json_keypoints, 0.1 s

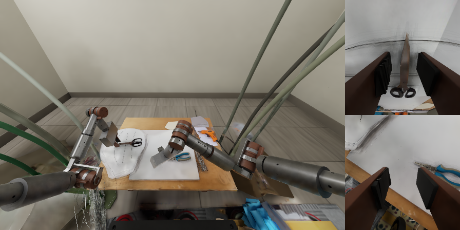R 512 55 115, 36 24 -90, 55 -84 -1, 37. L 683 385 42, 4 -20 -98, 99 16 1, 34. Base. Camera 152 2 699, 79 0 -61, 0 -100 0
{"right": {"points": [469.3, 25.7, 223.8, 496.3, 78.4, 115.6, 527.8, 30.7, 115.3]}, "left": {"points": [678.0, 409.1, 159.3, 709.6, 389.3, 42.2, 656.3, 380.6, 41.7]}, "base": [0.0, 0.0, 0.000]}

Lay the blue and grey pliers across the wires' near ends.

{"right": {"points": [469.2, 25.7, 223.8, 496.6, 78.0, 115.6, 527.4, 31.2, 115.3]}, "left": {"points": [677.7, 409.0, 159.5, 709.1, 389.2, 42.3, 656.4, 380.5, 41.8]}}
